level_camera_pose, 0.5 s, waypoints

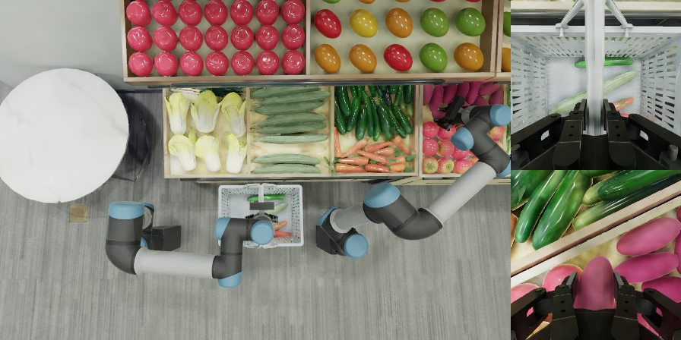R 816 1269 423, -14 94 31, 43 -23 87, 39. L 22 1256 -17, 0 98 18, 100 0 1, 17. Camera 1651, 0 99 14, 100 0 0
R704817356486594531543477587039 L506814246500598518600500501017

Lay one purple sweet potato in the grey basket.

R660809358477592531526475593000 L506814246500598518600500501000
